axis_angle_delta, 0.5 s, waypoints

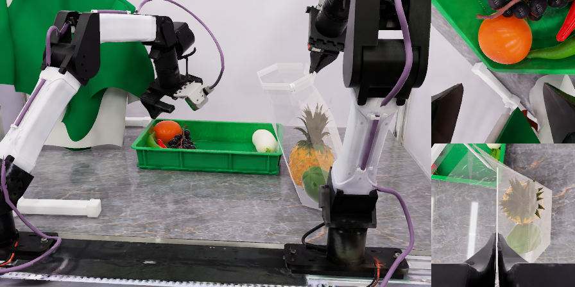R 279 -262 286, 69 20 -70, 10 -98 -18, 1. L 517 93 128, 40 -7 -91, -78 50 -38, 84. Camera -733 -149 489, 93 8 -35, 9 -100 0

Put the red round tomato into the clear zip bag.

right position: 0.0 0.0 0.0; rotation: -0.27 0.94 -0.21 0.1; gripper: 0.0
left position: 0.4 0.0 -2.7; rotation: 0.73 0.31 -0.61 4.5; gripper: 8.4
